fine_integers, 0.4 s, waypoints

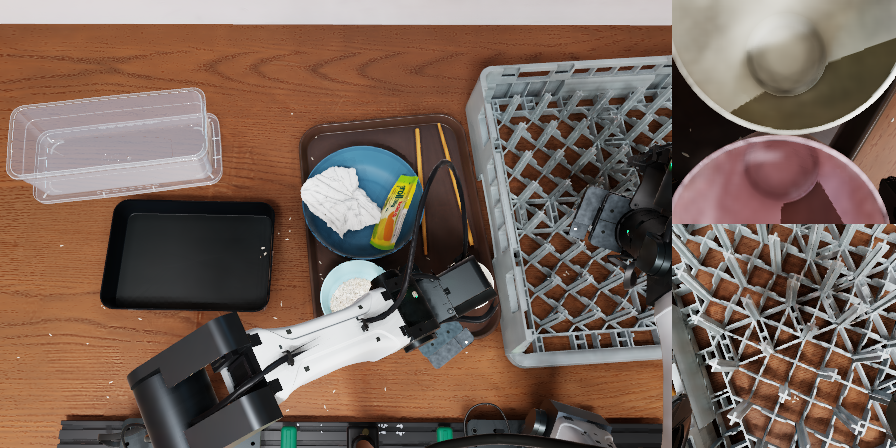R 291 -338 207, 53 -17 -83, -32 -95 0, 91. L 185 -99 73, 19 -26 -95, -81 -59 0, 91. Camera 26 39 914, 34 0 -94, 0 -100 0
29092,-33818,20660,28841,-4683,8772,9140,18504,-9854,7338,26380,-13422,4440,9140

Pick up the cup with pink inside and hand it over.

29116,-33877,20669,28845,-4715,8717,9140,18204,-9289,6978,26517,-13469,4354,9140
